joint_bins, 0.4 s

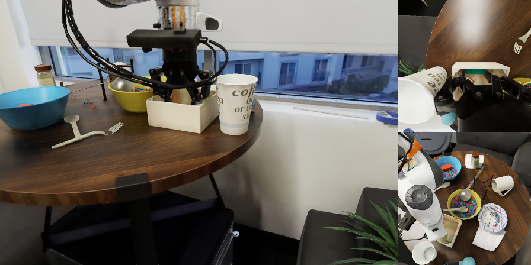R joints 0 9 -5 -126 -2 132 -26, 529 -53 33, -6 -3 -100, -38 92 -1, 60. Camera 153 -481 245, 64 64 -42, 70 -72 -2

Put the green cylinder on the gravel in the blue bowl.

130 103 131 139 127 92 132 58
